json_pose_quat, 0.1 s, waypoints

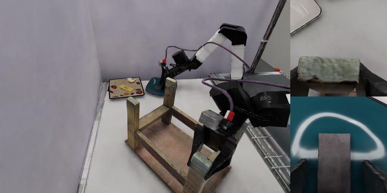R 426 -429 34, 85 5 -52, 6 -100 0, 61. L 432 247 229, 73 61 -32, 63 -77 -2, 48. Camera 583 472 644, -5 -79 -61, -100 6 0
{"right": {"position": [0.426, -0.429, 0.034], "rotation": [0.014, -0.871, -0.028, -0.491], "gripper": 0.061}, "left": {"position": [0.432, 0.247, 0.229], "rotation": [0.205, -0.766, -0.267, -0.548], "gripper": 0.048}}

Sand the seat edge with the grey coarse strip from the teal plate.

{"right": {"position": [0.427, -0.425, 0.055], "rotation": [0.019, -0.872, -0.024, -0.489], "gripper": 0.062}, "left": {"rotation": [0.208, -0.765, -0.270, -0.547], "gripper": 0.005}}
